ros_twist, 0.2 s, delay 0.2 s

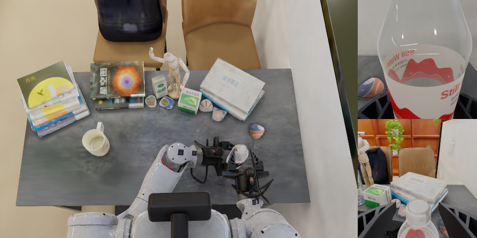R 277 -213 216, 97 0 -23, 0 -100 0, 53. L 290 -223 93, 5 -95 -31, -100 -5 0, 55. Camera 13 -9 1305, 34 1 -94, -1 -100 -2

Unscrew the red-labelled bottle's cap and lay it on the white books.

right_twist: {linear: {x: 0.018, y: 0.000, z: -0.004}, angular: {x: 0.00, y: 0.00, z: 0.00}}
right_gripper: {position: 0.052}
left_twist: {linear: {x: 0.000, y: 0.000, z: 0.000}, angular: {x: 0.00, y: 0.00, z: 0.00}}
left_gripper: {position: 0.014}
